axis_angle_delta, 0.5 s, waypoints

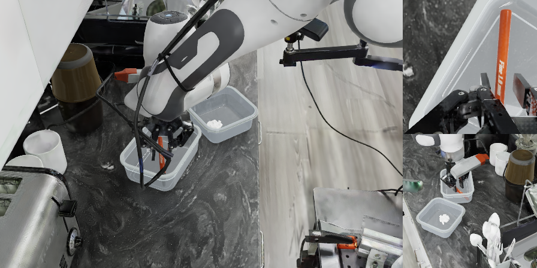R 553 -241 28, 10 2 -99, -97 -22 -10, 32. Camera 384 507 779, 7 -74 -67, -100 -10 -1

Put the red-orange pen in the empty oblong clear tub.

position: -1.4 -0.2 11.5; rotation: 0.32 0.95 0.05 0.5; gripper: 3.2
